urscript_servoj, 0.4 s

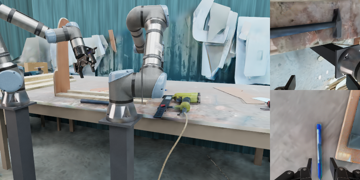R joints -79 -127 -78 -65 90 241, 723 -347 75, 0 0 -100, 77 64 0, 36. L joints -132 -76 -130 -54 65 -40, 125 -89 189, -16 -42 -89, -5 -90 43, 88. Camera -825 -745 328, 91 35 -20, 36 -93 0
servoj([-1.3736, -2.2212, -1.3584, -1.1369, 1.5718, 4.2067]) # right
rq_move(152) # right
servoj([-2.3079, -1.3201, -2.2749, -0.9338, 1.1375, -0.6978]) # left
rq_move(0) # left

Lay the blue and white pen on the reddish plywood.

servoj([-1.3713, -2.2548, -1.4016, -1.0601, 1.5718, 4.2002]) # right
rq_move(151) # right
